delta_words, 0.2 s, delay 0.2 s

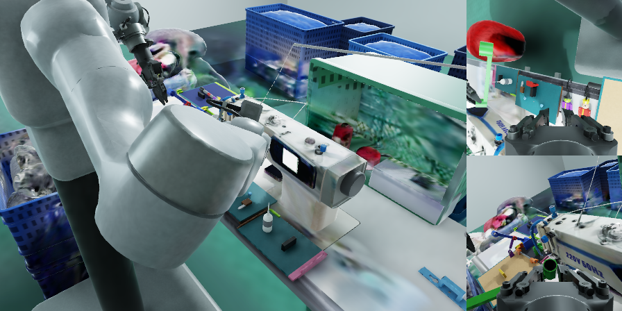R -2 476 805, -8 42 91, 95 30 -6, 23. L -211 480 974, 42 77 -49, -57 64 52, 21. Camera 711, 0 58 82, 100 0 0

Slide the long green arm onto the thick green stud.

R left 35 down 8 away 43 tipaway 1 ccw 4 tipright 2 close 23 L left 4 down 11 near 23 tipnear 5 cw 8 tipright 7 close 1
